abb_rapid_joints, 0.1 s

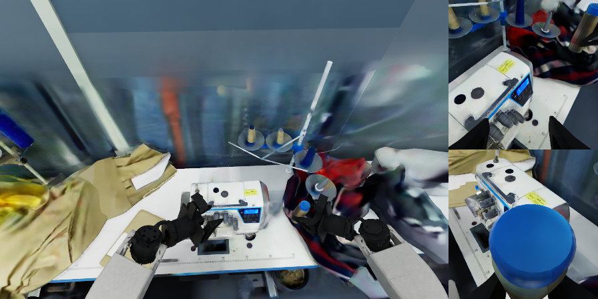R joints 15 -31 5 106 -8 -15 45, 472 -184 317, 50 73 -46, 83 -56 1, 34. L joints -17 27 -12 -119 8 28 35, 443 87 378, 54 -72 -44, -79 -61 3, 54. Torso joints -65. Base. Camera 157 60 1001, 66 0 -75, 0 -100 0
T_ROB_R: MoveAbsJ [15.3,-30.9,5.3,105.8,-8.1,-15.1,45.1], vmax, fine, tool0;
T_ROB_R: g_MoveTo 34.3;
T_ROB_L: MoveAbsJ [-16.8,27.0,-11.5,-119.0,8.0,28.1,34.6], vmax, fine, tool0;
T_ROB_L: g_MoveTo 53.6;
Set_torso [-65.0];
Set_base [0.0,0.0,0.0];

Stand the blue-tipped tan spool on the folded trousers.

T_ROB_R: MoveAbsJ [14.7,-30.6,7.1,106.0,-7.2,-15.5,45.2], vmax, fine, tool0;
T_ROB_R: g_MoveTo 23.5;
T_ROB_L: MoveAbsJ [-16.4,27.3,-12.1,-119.2,7.9,27.6,35.3], vmax, fine, tool0;
T_ROB_L: g_MoveTo 54.9;
Set_base [-0.2,-0.1,0.0];
